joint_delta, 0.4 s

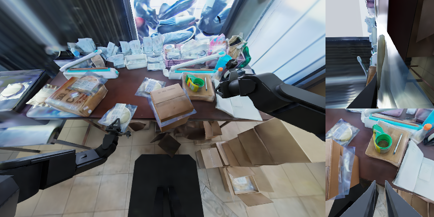R joints -40 57 60 -122 -60 -43 57, 526 -242 239, 55 15 -82, 27 -96 0, 19. L joints 12 -43 -82 62 -42 59 -37, 466 318 12, 100 -5 -8, -8 1 -100, 11. Torso joints 44. Base. Camera 219 23 596, 50 1 -87, 1 -100 0

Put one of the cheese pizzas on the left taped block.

R500500500500500500500501 L513459500587486455465489 B500500500
